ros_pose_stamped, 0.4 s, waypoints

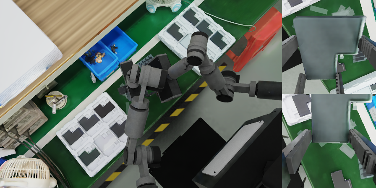R 436 14 254, 27 38 -89, 91 -41 10, 43. L 470 61 259, 10 -3 -99, 90 -43 10, 65. Camera 268 208 1187, 18 -17 -97, -70 -72 0
right_pose: {position: {x: 0.4365, y: 0.0143, z: 0.2537}, orientation: {x: -0.809, y: -0.537, z: -0.222, w: 0.086}}
right_gripper: {position: 0.0426}
left_pose: {position: {x: 0.4700, y: 0.0611, z: 0.2586}, orientation: {x: 0.844, y: 0.534, z: 0.036, w: 0.038}}
left_gripper: {position: 0.0654}

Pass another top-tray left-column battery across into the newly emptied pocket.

right_pose: {position: {x: 0.4275, y: -0.0029, z: 0.2689}, orientation: {x: -0.809, y: -0.537, z: -0.225, w: 0.083}}
right_gripper: {position: 0.0556}
left_pose: {position: {x: 0.4700, y: 0.0611, z: 0.2586}, orientation: {x: 0.844, y: 0.534, z: 0.036, w: 0.039}}
left_gripper: {position: 0.0542}
